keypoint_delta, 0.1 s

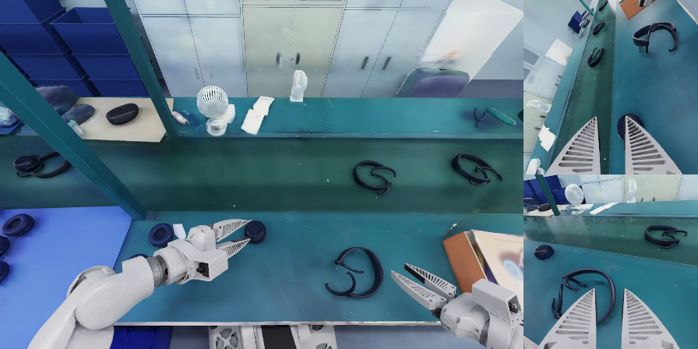R 392 627 120, -37 62 69, 92 14 36, 45. L -50 578 219, 61 58 54, 6 64 -77, 42. Base. Camera 744, 0 81 59, 100 0 0

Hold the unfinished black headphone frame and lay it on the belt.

R499507501497498498505500502 L502501499498505493501500500 B500500500
